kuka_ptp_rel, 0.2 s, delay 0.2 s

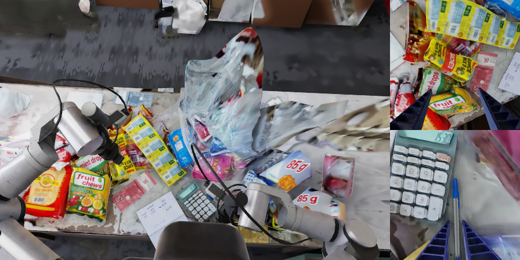R joints -45 -56 49 -134 -56 83 -67, 289 -108 12, 20 28 -94, 82 -58 0, 22. L joints -73 79 -42 -105 90 95 78, 407 266 194, 21 -5 -98, -56 -82 -8, 77. Camera 71 -12 1100, 42 1 -91, 5 -100 1

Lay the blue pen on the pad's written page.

R: PTP_REL {A1 -0.38, A2 -0.12, A3 -0.46, A4 -0.44, A5 -0.45, A6 0.13, A7 0.17}
R: GRIP(21.0)
L: GRIP(76.3)
